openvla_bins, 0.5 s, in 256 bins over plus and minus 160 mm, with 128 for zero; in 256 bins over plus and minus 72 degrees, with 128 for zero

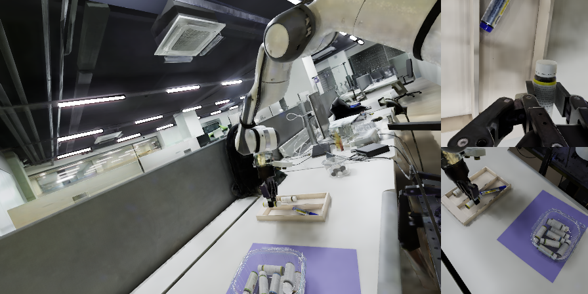R 228 247 789, 15 97 -19, -64 -5 -77, 23. Camera 434, -38 -92 -6

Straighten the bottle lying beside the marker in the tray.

128 127 128 128 127 128 0
